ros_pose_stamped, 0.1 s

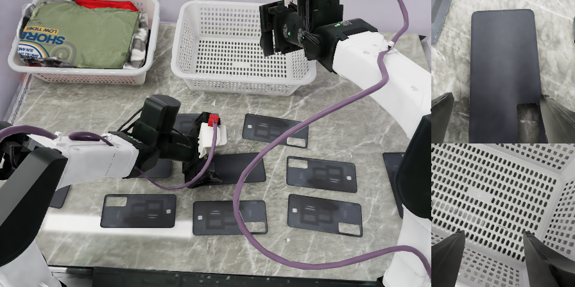R 553 -123 170, 79 28 -55, 33 -94 -1, 58. L 306 5 37, 7 -88 -47, -100 -6 -2, 85. Camera 9 12 702, 46 0 -89, 1 -100 0
right_pose: {position: {x: 0.5530, y: -0.1234, z: 0.1696}, orientation: {x: -0.868, y: -0.148, z: -0.467, w: 0.083}}
right_gripper: {position: 0.0583}
left_pose: {position: {x: 0.3060, y: 0.0046, z: 0.0365}, orientation: {x: 0.621, y: -0.592, z: 0.382, w: 0.344}}
left_gripper: {position: 0.0845}

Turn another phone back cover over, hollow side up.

right_pose: {position: {x: 0.5521, y: -0.1271, z: 0.1725}, orientation: {x: -0.864, y: -0.136, z: -0.478, w: 0.078}}
right_gripper: {position: 0.0584}
left_pose: {position: {x: 0.3062, y: 0.0045, z: 0.0387}, orientation: {x: 0.618, y: -0.594, z: 0.385, w: 0.343}}
left_gripper: {position: 0.0858}
